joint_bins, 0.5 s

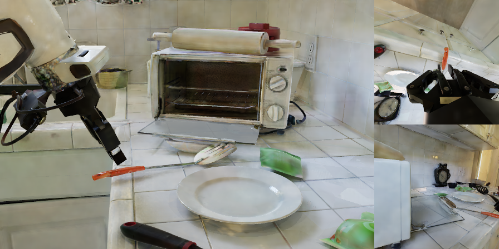R joints -1 -38 17 -175 10 165 8, 385 60 55, 44 -2 -90, 2 100 -1, 28. Camera 172 -631 330, 45 85 -29, 88 -47 0

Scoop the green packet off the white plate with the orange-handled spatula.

123 146 135 126 128 148 130 82
